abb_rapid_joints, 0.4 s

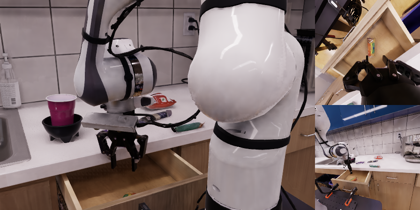R joints 29 12 -18 -155 10 166 42, 396 53 163, -1 -2 -100, 68 73 -2, 57. Camera -309 310 568, 85 -44 -29, -46 -89 0
MoveAbsJ [28.6,12.4,-17.9,-154.8,10.0,165.7,42.3], vmax, fine, tool0;
g_MoveTo 57.0;

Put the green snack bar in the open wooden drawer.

MoveAbsJ [28.9,-6.1,-28.0,-156.4,-6.0,150.9,62.7], vmax, fine, tool0;
g_MoveTo 75.2;
